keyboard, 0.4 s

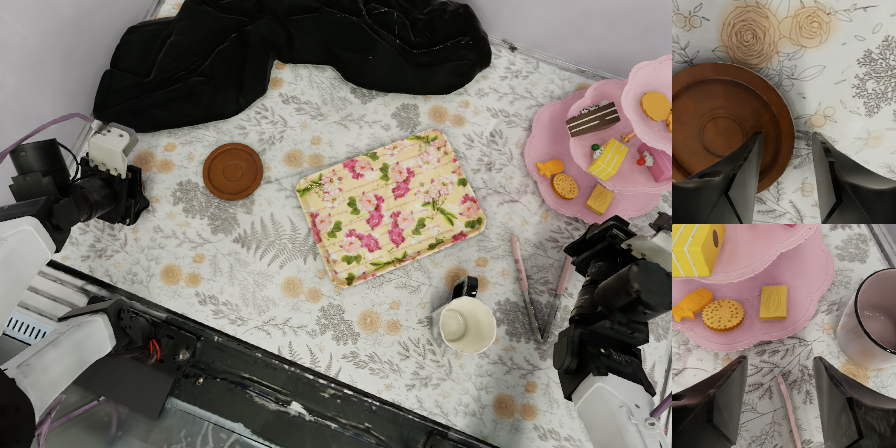R 418 645 116, 57 36 74, 80 -1 -61, 49. L -361 742 208, 21 83 53, 94 -1 -35, 36. Camera 765, 0 98 21, 100 0 0

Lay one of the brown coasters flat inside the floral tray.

L> x1
